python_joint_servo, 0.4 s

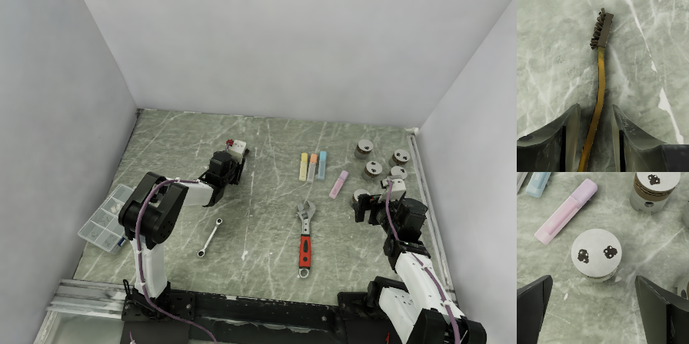R joints -14 52 14 11 -19 -10, 287 -325 84, 90 11 -43, 12 -99 -1, 81. L joints -26 116 56 29 -6 2, 459 107 21, 82 -28 -50, -36 -93 -8, 31. Camera -109 26 901, 53 0 -85, -1 -100 0
right.servo_j([-0.242, 0.915, 0.247, 0.184, -0.332, -0.171])
right.gripper.move(0.081)
left.servo_j([-0.445, 2.019, 0.973, 0.502, -0.104, 0.037])
left.gripper.move(0.031)

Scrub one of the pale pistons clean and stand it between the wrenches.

right.gripper.move(0.080)
left.servo_j([-0.423, 1.984, 0.969, 0.607, -0.045, 0.000])
